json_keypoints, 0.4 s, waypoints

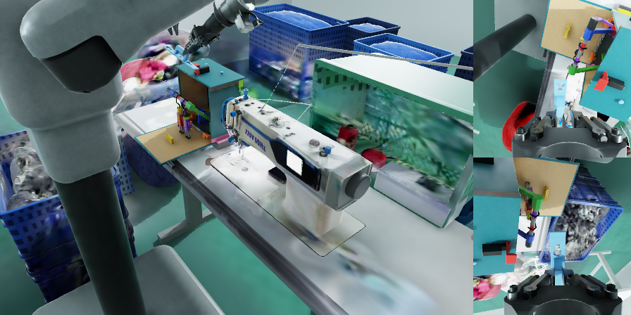R 398 175 351, -34 65 -68, -94 -24 24, 13. L 397 242 399, -6 -55 -84, 94 26 -23, 24. Camera -124 -763 711, 50 65 -58, 80 -61 0
{"right": {"points": [438.5, 96.6, 432.7, 413.4, 178.7, 347.2, 382.4, 170.9, 355.1]}, "left": {"points": [404.3, 307.8, 499.7, 417.8, 247.9, 394.3, 376.6, 236.7, 404.6]}}

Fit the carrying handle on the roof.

{"right": {"points": [438.9, 97.8, 433.7, 410.5, 179.1, 349.1, 386.3, 173.0, 355.2]}, "left": {"points": [400.8, 275.9, 464.5, 413.2, 218.2, 357.7, 371.9, 206.7, 368.2]}}
